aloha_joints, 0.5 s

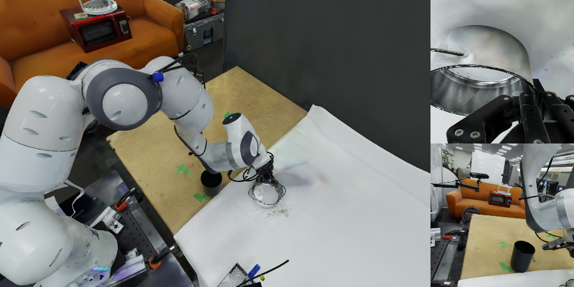R joints 15 49 -30 -109 -43 168 102, 649 -195 47, 24 -52 -82, 91 42 0, 9. Camera 224 -339 848, 38 44 -82, 76 -65 0
[0.257, 0.849, -0.518, -1.903, -0.753, 2.928, 1.788, 0.11]

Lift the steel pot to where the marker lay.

[0.228, 0.786, -0.485, -1.927, -0.739, 2.899, 1.727, 0.00]
